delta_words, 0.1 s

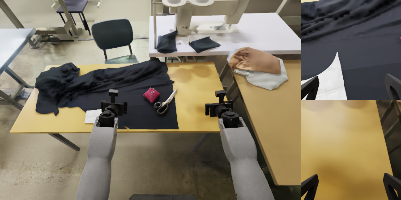R 345 716 442, 9 61 79, 99 -15 1, 89. L -210 707 452, -3 60 80, 99 11 -4, 89. Base. Head 0 58. Camera 834, -2 83 55, 100 3 0

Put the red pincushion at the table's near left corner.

R right 0 L right 0 tipaway 0 B510496500
